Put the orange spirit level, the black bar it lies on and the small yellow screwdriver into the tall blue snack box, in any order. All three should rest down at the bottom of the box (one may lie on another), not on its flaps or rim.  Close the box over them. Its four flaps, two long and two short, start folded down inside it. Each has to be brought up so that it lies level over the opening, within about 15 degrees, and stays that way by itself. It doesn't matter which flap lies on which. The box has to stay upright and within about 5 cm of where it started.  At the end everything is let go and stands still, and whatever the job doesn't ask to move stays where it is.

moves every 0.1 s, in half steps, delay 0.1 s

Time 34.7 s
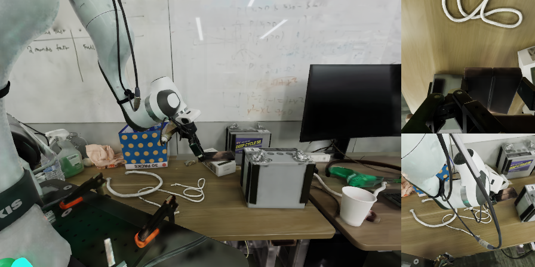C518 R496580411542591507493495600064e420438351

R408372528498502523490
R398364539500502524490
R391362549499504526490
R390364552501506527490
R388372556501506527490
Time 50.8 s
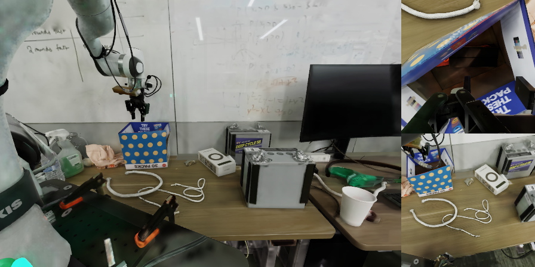C518 R406557470489599507404488527054e421445355

R439490432508458497484
R446488435507462494487
R448490432507464494489
R448490432509462495493
R452490438508464497495
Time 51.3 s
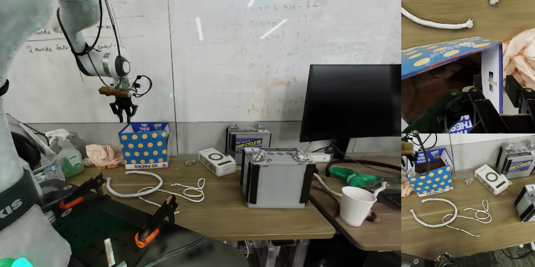C518 R393557458489599506401489501031e418437350

R451492435508464497500
R451494435508464497500
R456496442508466497500
R452500442508464497500
R450504441510462498500
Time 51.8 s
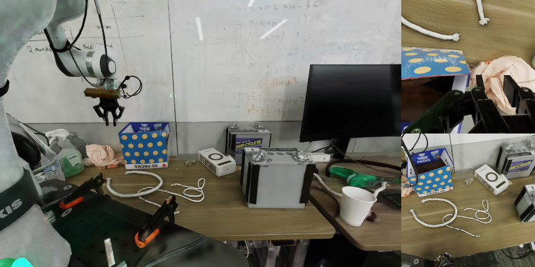C518 R382557446488599505403490478031e416430345

R456504448510466498500
R454510448509466500500
R452512447509464500500
R458512454509466500500
R453518454509466500500
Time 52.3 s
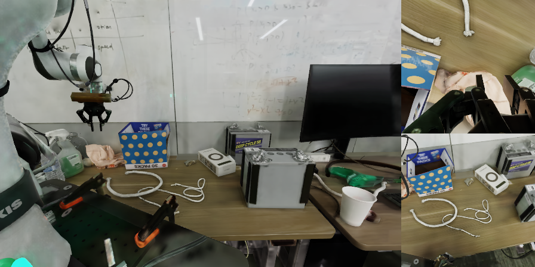C518 R370561434487599505411490455031e414427342

R451522453511464501500
R455522459511466501500
R456526457511466501500
R453530458508464502500
R457530465508466502500
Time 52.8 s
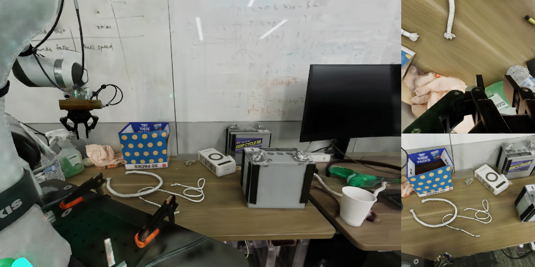C518 R360566423485599504424491436031e412427341

R452536465510466502500
R450542466510464502500
R451544468510468502500
R446550468510466502500
R444552469510466502500
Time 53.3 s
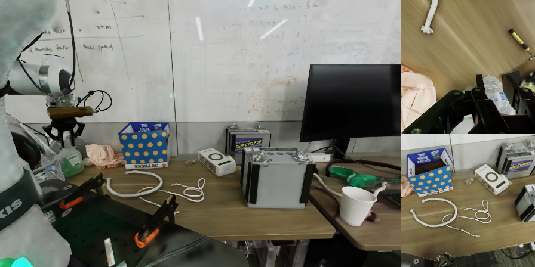C518 R350572412483599503441493420031e410428341

R448550474508468502500
R445552472507466503500
R443552471509464504500
R446550475509468504500
R445556472509466504500
